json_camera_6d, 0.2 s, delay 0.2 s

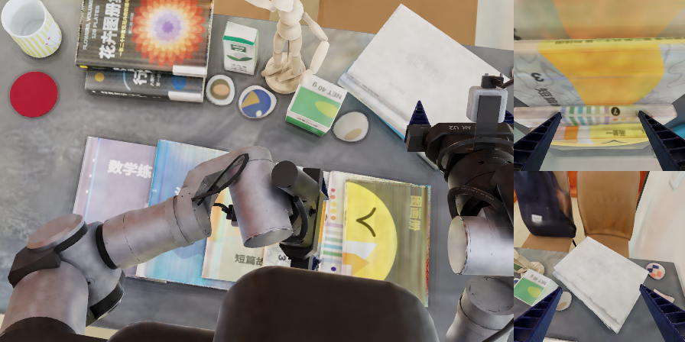R 291 -96 931, 1 -69 72, 100 -1 -2, 103. L 107 97 1076, 34 23 91, 14 -97 19, 103. Camera 1122, 0 -20 -98
{"right": {"position": [0.291, -0.096, 0.931], "rotation": [-0.019, -0.724, -0.690, 1.000, -0.009, -0.018], "gripper": 0.103}, "left": {"position": [0.107, 0.097, 1.076], "rotation": [-0.929, -0.061, 0.364, 0.139, -0.971, 0.195], "gripper": 0.103}}

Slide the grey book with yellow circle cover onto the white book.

{"right": {"position": [0.290, -0.096, 0.932], "rotation": [-0.019, -0.723, -0.690, 1.000, -0.009, -0.018], "gripper": 0.103}, "left": {"position": [0.129, 0.103, 1.064], "rotation": [-0.912, -0.051, 0.407, 0.141, -0.971, 0.194], "gripper": 0.103}}
